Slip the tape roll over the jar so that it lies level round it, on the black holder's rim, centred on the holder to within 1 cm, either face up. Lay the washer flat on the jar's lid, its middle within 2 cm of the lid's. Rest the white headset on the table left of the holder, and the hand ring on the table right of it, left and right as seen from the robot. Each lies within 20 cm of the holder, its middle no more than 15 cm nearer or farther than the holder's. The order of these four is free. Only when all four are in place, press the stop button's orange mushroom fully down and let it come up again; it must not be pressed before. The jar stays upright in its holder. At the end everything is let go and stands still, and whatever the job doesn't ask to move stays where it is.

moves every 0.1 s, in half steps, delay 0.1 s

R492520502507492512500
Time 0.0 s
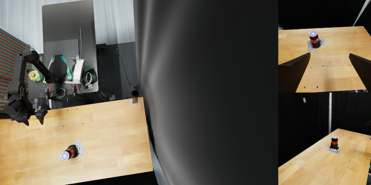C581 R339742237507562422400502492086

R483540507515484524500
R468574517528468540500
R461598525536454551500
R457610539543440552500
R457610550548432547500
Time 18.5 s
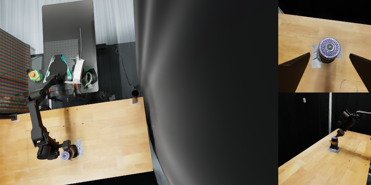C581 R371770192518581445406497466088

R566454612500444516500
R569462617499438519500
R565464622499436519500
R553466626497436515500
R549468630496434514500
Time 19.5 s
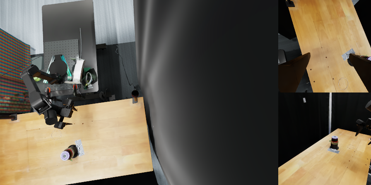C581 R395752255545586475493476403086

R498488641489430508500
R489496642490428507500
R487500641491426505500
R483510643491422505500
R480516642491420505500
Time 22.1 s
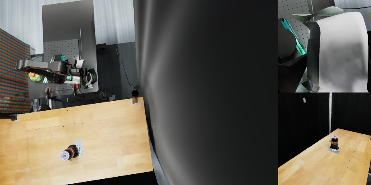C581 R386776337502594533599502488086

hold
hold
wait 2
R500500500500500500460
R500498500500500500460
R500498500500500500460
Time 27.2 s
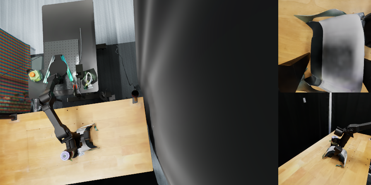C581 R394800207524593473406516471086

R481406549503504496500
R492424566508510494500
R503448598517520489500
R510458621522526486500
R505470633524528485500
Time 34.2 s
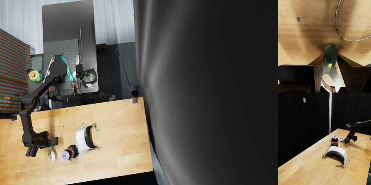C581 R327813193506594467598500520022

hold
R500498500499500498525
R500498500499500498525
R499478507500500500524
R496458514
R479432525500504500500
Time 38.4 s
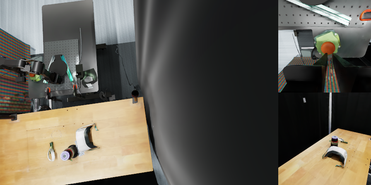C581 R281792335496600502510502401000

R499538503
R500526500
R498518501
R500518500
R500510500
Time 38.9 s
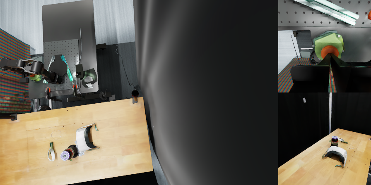C581 R281798335496600502511502401000

R502504499
R502504499
R502504499
R502504499
R501504502
R501504502
R502504499
R502504499
R500504500
R502504499
R502504499
R500504500
R502482499499500498540
R502460499499500498540
R500432500500500500540
R500414500500500500540
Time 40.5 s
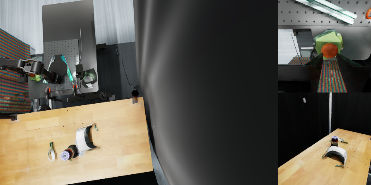C581 R281792335496600501511502401048

R500428500500500500539
R500450500500500500529
R498478501500500500507
R500492500
hold
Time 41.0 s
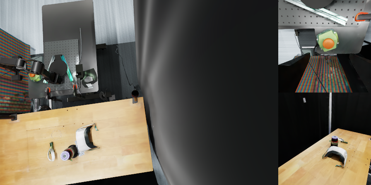C581 R281780335497600501511502401085

hold
hold
hold
hold
hold
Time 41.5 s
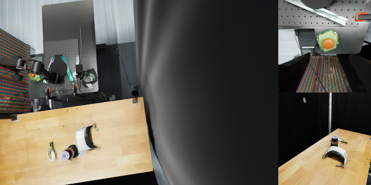C581 R281780335497600501511502401085

hold
hold
hold
hold
hold
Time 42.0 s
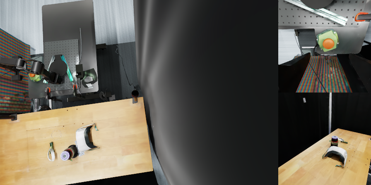C581 R281780335497600501511502401085

hold
hold
hold
hold
hold
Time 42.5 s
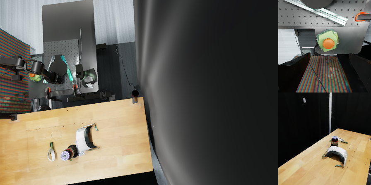C581 R281780335497600501511502401085

done
